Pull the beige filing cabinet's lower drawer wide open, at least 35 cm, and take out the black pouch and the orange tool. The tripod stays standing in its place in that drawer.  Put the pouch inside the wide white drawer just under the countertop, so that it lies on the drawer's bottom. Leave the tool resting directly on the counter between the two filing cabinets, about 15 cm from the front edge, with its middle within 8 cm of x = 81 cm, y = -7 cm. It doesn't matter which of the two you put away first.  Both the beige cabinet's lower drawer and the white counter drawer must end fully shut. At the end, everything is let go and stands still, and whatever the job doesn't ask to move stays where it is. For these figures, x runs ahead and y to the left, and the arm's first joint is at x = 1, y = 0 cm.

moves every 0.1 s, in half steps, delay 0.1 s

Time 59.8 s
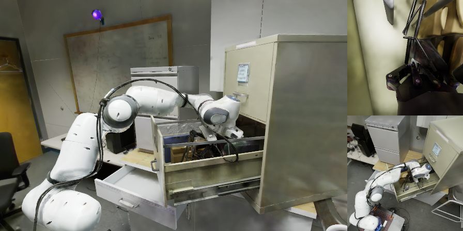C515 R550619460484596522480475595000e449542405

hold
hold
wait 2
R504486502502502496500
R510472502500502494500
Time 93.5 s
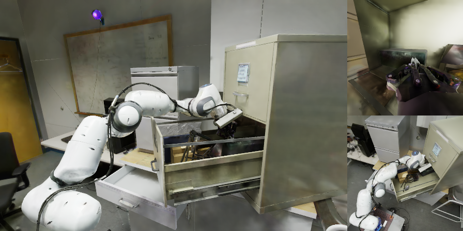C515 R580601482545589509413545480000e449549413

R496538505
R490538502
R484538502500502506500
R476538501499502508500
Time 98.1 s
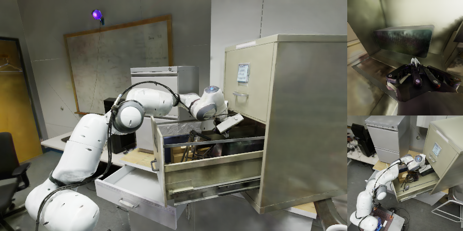C515 R576599497535583544411545487000e451545408

R491522501502496505500
R492522499500494504500
R493522497498492504500
R493522491494490504500
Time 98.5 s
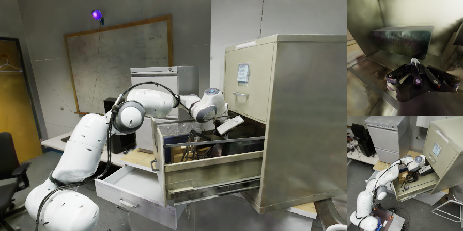C515 R575602497534583544412544485000e451546408

R494524484490488504500
R492522473484486502500
R494520463478486500500
R495516456477486499500
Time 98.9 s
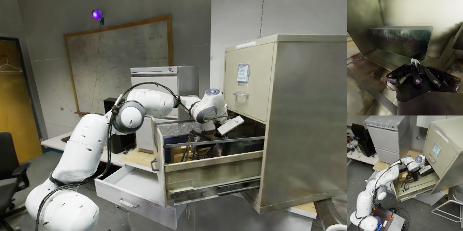C515 R574604496532585542413544478000e451546407

R492512453476486501500
R491508450478486501500
R488504451480488500500
R489500460486490503500
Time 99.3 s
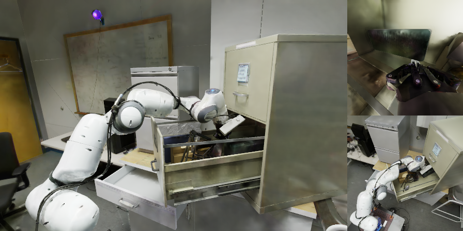C515 R575606492532588536416544469000e451545407

R485500463488492503500
R484500465490494504500
R485498463490494502500
R484496465490494502500
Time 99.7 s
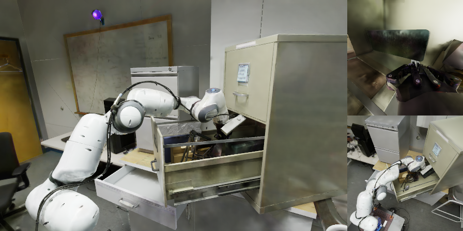C515 R575606489531589532417542463000e451545407

R483494463490494502500
R483494463490494502500
R484492465492496503500
R486490472494498504500
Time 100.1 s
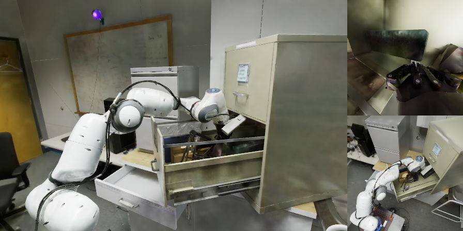C515 R574607486531590530419541458000e451544406

R486488477
R487488479
R486488481
R486488481
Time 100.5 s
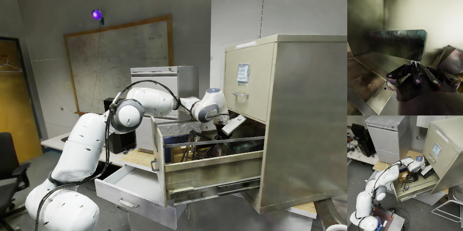C515 R574607485531591529419541458000e451544406

R489486485
R492486488
R496488494
R503492499
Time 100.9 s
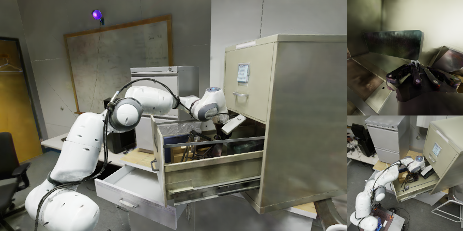C515 R572606483529592528418538457000e450542405

R506496500
R509498504
R509500504
R509500504
R503496503502506496500
R497492503503510497500
R495480507509524495500
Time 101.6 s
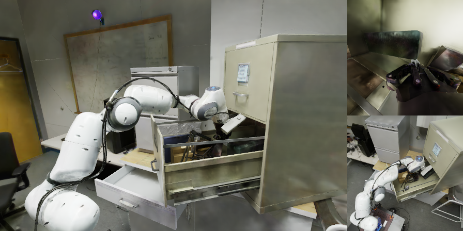C515 R571606482528592528418538457000e449542404

R493470510514536493500
R507468509517544490500
R515476506520546489500
R529492499519542491500
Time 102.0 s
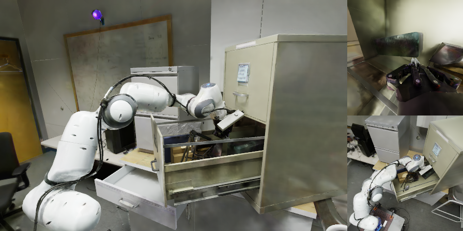C515 R572600482536589527415543469000e446539404

R540504493517538492500
R550514484514532493500
R557520478513526495500
R560528482511522494500
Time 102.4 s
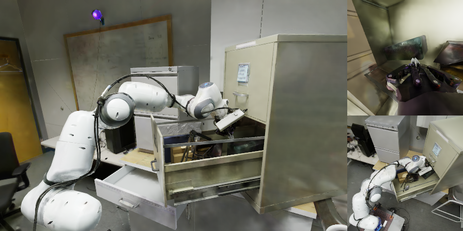C515 R578595478546585527414550489000e444538403

R561532485510518496500
R546540498510514498500
R534546512509512499500
R519550521508508501500
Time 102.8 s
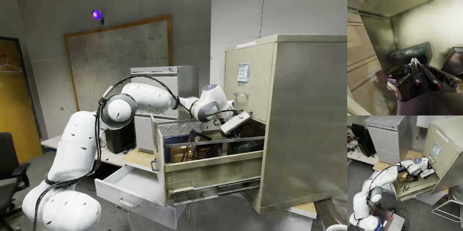C515 R585596472550583526415552496000e446539403

R511554526506506502500
R505558524505506504500
R501558522504506506500
R501552522507506505500
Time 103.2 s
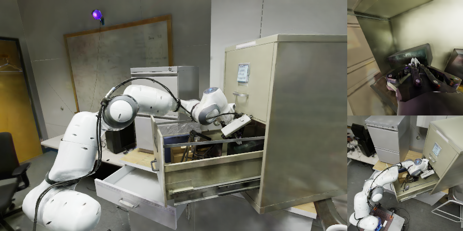C515 R585600472549583524415552496000e447540404

R501548522507506505500
R500550522506506507500
R500554520504506506500
R499556519504506506500
R499562519503506508500
R497568518502506510500
R497568518502506510500
R497568518502506510500
R497568518502506510500
R497568518502506510500
R497568518502506510500
R497568518502506510500
R497568518502506510500
R497568518502506510500
R497568518502506510500
R497568518502506510500
R497568518502506510500
R497568518502506510500
R495574517502506510500
R491580516502506512500
R487584521502506512500
R480588526501506513500
R475588533501506513500
R468588541503506514500
R463588547503504514500
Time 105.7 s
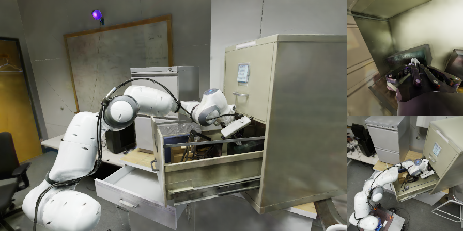C515 R585601472549584524414551496000e447540405

R458588554503504514500
R456588553503504514500
R455588550500504515500
R500500500500500500500
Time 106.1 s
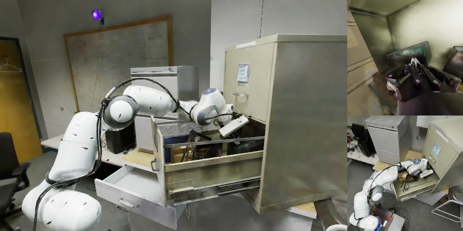C515 R584601474549584525414551496000e446540405

R500500500
R510502487
R506508492
R502516501
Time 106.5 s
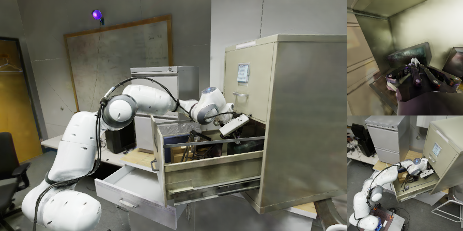C515 R584599473550583524415552496000e446540404

R499520508
R497520512
R497520512
R503520512
R510520513504500502500
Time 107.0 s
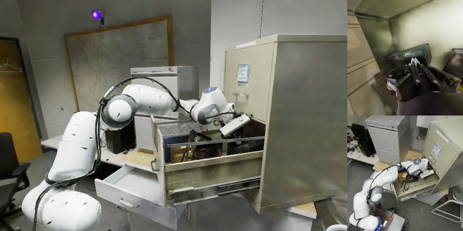C515 R585599472550583524415552496000e446540404

R518516514506502500500
R521512513506502500500
R524510515509504499500
R529508519510504498500
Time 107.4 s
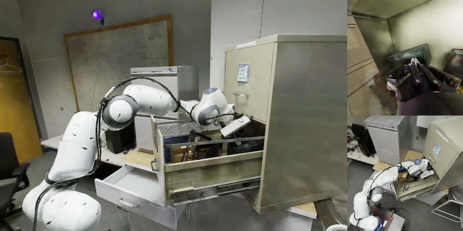C515 R585600471549584525414551497000e447540404

R528506521510502498500
R526508522507502499500
R522508520505502498500
R519508521
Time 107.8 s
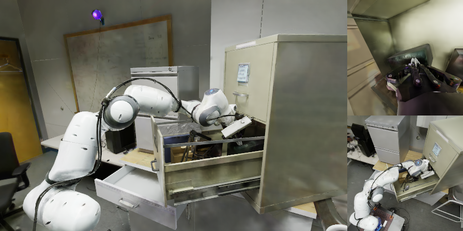C515 R586600471549583526414551499000e448540404

R517508522
R517508520
R516508518
R513506510
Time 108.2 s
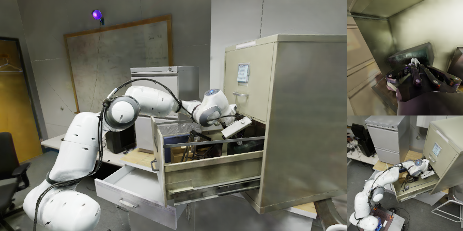C515 R587601473550582527414552500000e448541404

R508502506
R502504501
hold
R496504498
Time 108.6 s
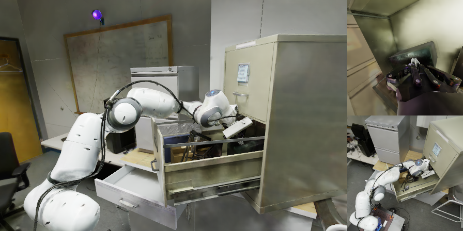C515 R589601474551582527415553500000e449543406

R494504498
R494504498
R494504498
R494504498
R494504498
R494504498
R494504498
R494504498
R494502498
R494504498
R494504498
R494502498
R494504498
R494506498
R493514497
R493524497498498504500
R491532496
R488542497
R486548496496498505500
R484552496495498507500
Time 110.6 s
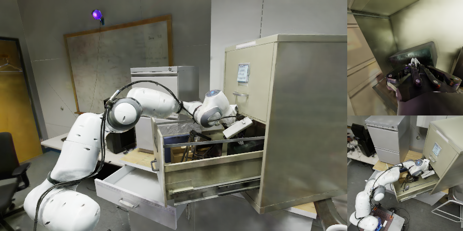C515 R589601474551582527415553500000e449543406

R483556495494500508500
R482558497494500508500
R480558496494500508500
R477558497496500509500
R475558498495500511500
R470558500495498511500
R466558503495498511500
R459558509495498511500
R453558513495498513500
R449558518495498513500
R446556520493498512500
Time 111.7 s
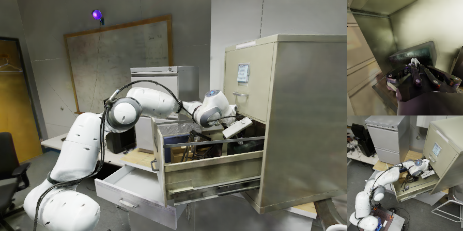C515 R588601474551582528415553500000e449542405

R446556520493500512500
R446556520493500512500
R445556518492502514500e483498510
R440558523492502514500
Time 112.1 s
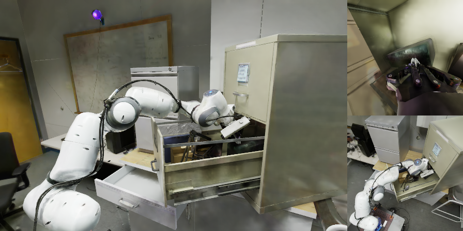C515 R586601477550582529415552498000e448542405

R439560522492502514500e480496511
R435560525492502514500
R443556517492504514500
R451560508492504514500
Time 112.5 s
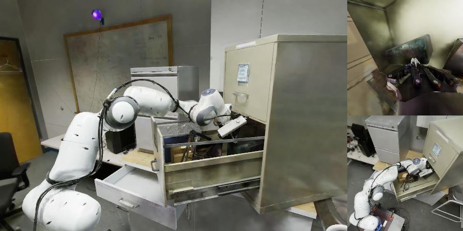C515 R583601480549582529414551497000e447541406

R455564503491504511500
R458564502491506511500
R457562504491506511500
R461560501491506511500
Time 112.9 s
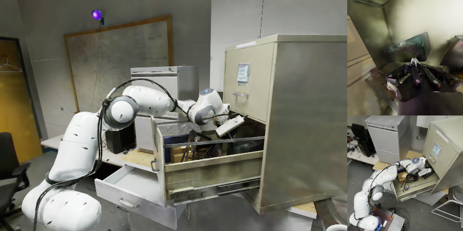C515 R580601482548583530414551497000e446541406

R465558496491506511500
R467558490491506511500
R471558486491506511500
R472558484491506511500
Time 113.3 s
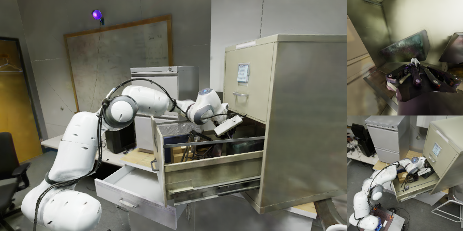C515 R579601484547583530414550497000e445541406

R472558484491506511500
R500500500500500500500
hold
R500498500
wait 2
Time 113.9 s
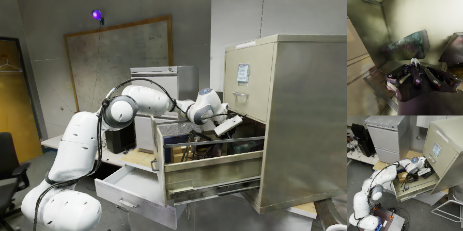C515 R579601484547583530414550497000e445541406

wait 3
R499490502
R497480503
R501482507505506504518
R506482511508512506518
R511488511512518507535
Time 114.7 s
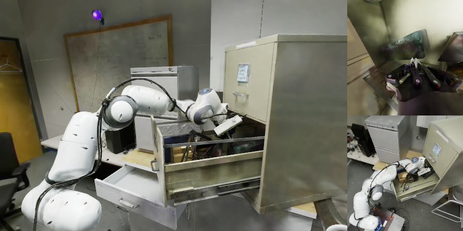C515 R578601484547583530413550497007e445541406

R516490513514520508527
R522492516515520506519
R523490516513516505511
R525490517512516503511
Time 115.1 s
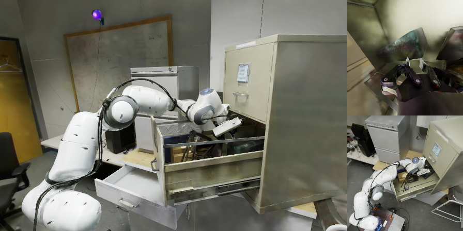C515 R578602484545584531411546505035e446541406

R525490517510514502507
R523486516506512500507
R522484514505508498500
R521480513505508498500
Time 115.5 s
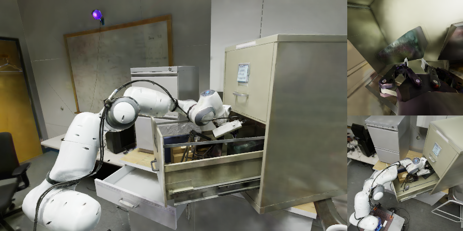C515 R578603485544584532410543511046e447542407

R521480513503506497500
R519478512503506497500
R519480512503506497500
R518484510
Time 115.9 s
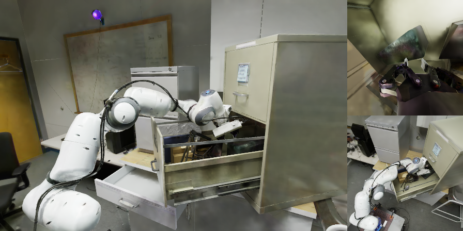C515 R579603486544583532410543513045e447543407

R513488505
R508494501
R504498500
hold
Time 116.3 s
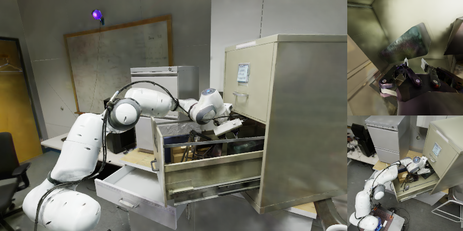C515 R581601487546583533411543515045e448544408

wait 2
R496498498
R496498498
R496498498
R496500500
R496500500
R496500498
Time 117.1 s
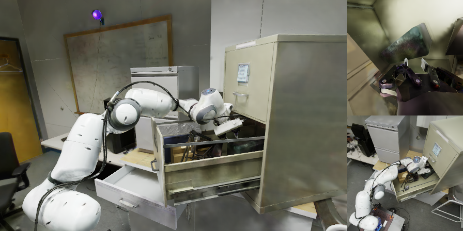C515 R582601487546583532411544515045e448544408

hold
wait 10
R497502501
R499506502
R502512501
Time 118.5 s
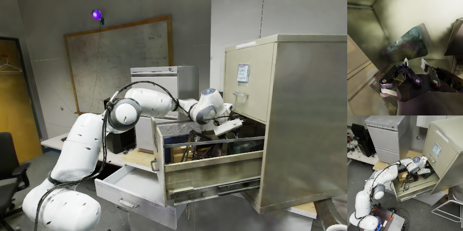C515 R581601486546583532411543515045e448544408

R504516502
R506520502500498500500
R507524505
R505526504499498502500
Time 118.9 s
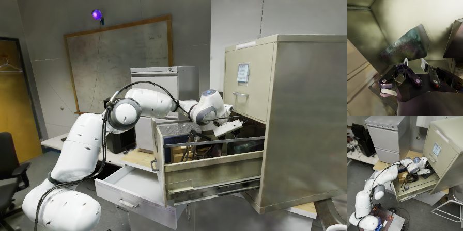C515 R581603486545584532411542515045e448544408

R505530504
R505534504497496501500
R504540502495496502500
R500548500494498504500
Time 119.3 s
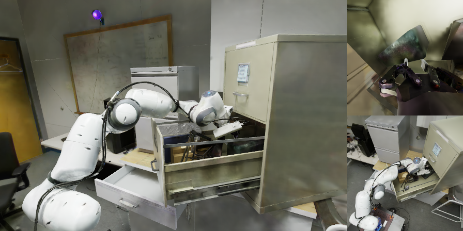C515 R580605486544584532410541516045e448544408

R498554499493498506500
R493556497492496508500
R487558495493496510500
R482556492493496512500
R475556487491494516500
R469556485490494518500
R465554481490492519500
R468554482490492519500
R469554480490492518500
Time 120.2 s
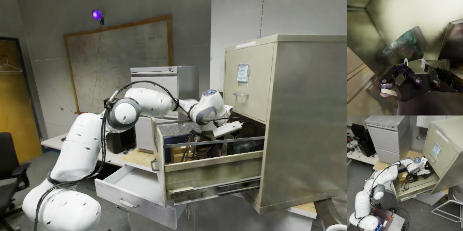C515 R578604485541586532409538514046e448543408

R469554480490492518500
R473554482490494518500
R473554482491494516500
R475554483491494516500
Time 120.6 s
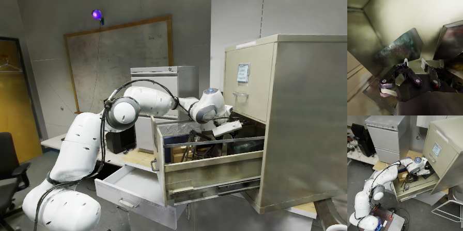C515 R576604484537587531407535513046e447542407

R478554484492494514500
R482554486492494514500
R484554487491494511500
R486554487492496509500
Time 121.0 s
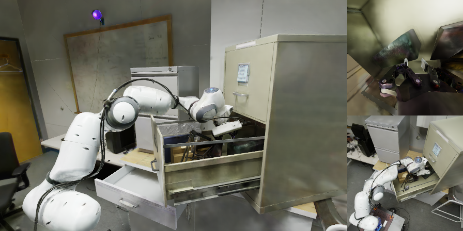C515 R575604483535588531406533512046e447542406

R488556488492496509500
R488556488492496509500
R488556488492496509500
R488556488492496509500
R488556488492496509500
R488556488492496509500
R488556488492496509500
R488556488492496509500
R496520498496498505500
R503486508500500500500
R507482514494498498494
R511478520492494494494
R518482525481488490482
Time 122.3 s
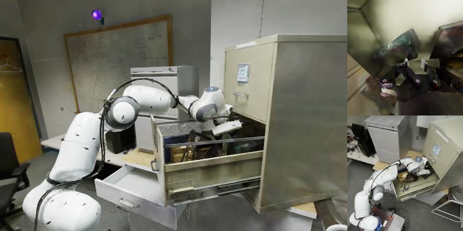C515 R574603484534589531406532511041e447542406

R526492526468482482486
R532500527464480478477
R538508529462478477486
R538516523467482480482
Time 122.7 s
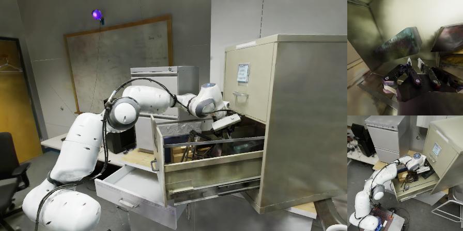C515 R574600486536589526407537503025e448543407

R537518516471486481488
R534524508478490486491
R530526502483494489500
R525526493488496493495
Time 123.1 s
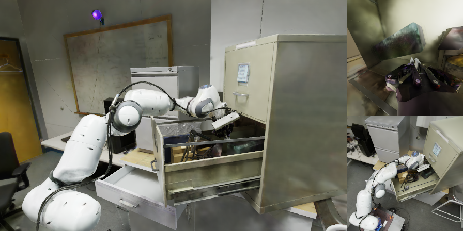C515 R575603489540590519410542491004e449548411

R523522486491496492500
R518514479492496494500
R514510473492494494500
R509504469493494495500
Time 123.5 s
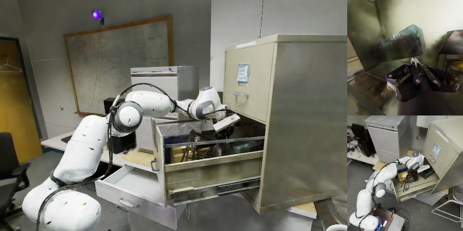C515 R576606488540590517410542490001e449548412

R503500467493492497500
R499498467494492498500
R498496464494492500500
R499496462494494500500
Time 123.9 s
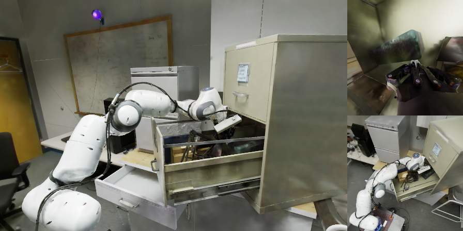C515 R576607484539591516410541488001e449547411

R499498461494494500500
R500500465494494500500
R501500468492494499500
R502500468492494499500
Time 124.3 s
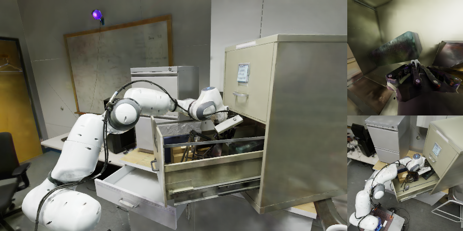C515 R575606481537591516409539487001e448545409

R502500470492494499500
R502500470492494499500
R502498468492496499500
R503498473492496499500
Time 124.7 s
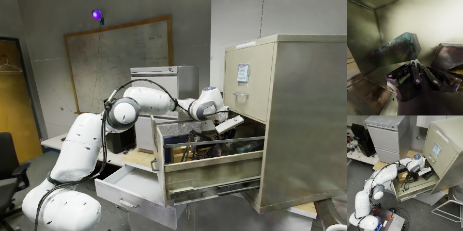C515 R575606478536592516409538486001e447543408

R503498477494496498500
R503498482494496498500
R504500484493496497500
R505500487493496497500
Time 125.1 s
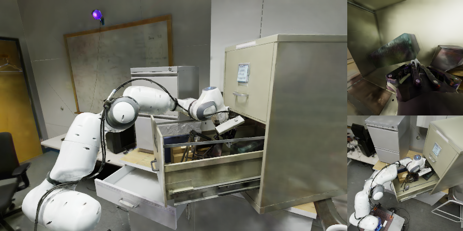C515 R574606476535592516409538485001e447542407

R507500490493496497500
R507498490494496498500
R505498493
R504498495
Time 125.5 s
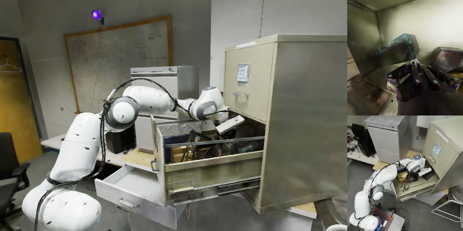C515 R575606475536592515409538483001e447542407

R503500497
hold
hold
hold
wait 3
